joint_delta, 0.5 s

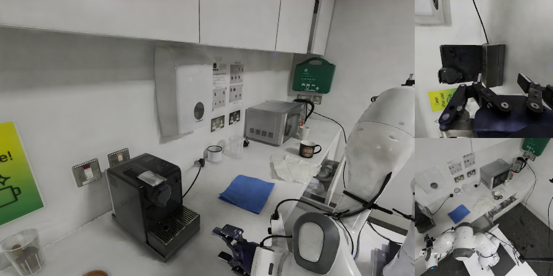R joints 21 19 38 -127 -108 114 47, 486 440 92, 95 -4 -32, -32 -2 -95, 77. Camera 226 789 590, 61 -71 -36, -76 -65 0

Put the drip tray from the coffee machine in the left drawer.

R483599452605394560492500
